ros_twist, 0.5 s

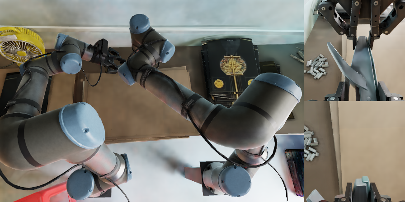R 554 61 178, 0 0 -100, -100 0 0, 28. L 560 162 183, 0 -77 -64, -100 0 0, 52. Camera 66 16 1002, 34 0 -94, -2 -100 -1

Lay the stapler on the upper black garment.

right_twist: {linear: {x: 0.000, y: 0.000, z: 0.001}, angular: {x: 0.00, y: 0.00, z: 0.00}}
right_gripper: {position: 0.005}
left_twist: {linear: {x: 0.000, y: 0.000, z: -0.001}, angular: {x: 0.00, y: 0.00, z: 0.00}}
left_gripper: {position: 0.012}
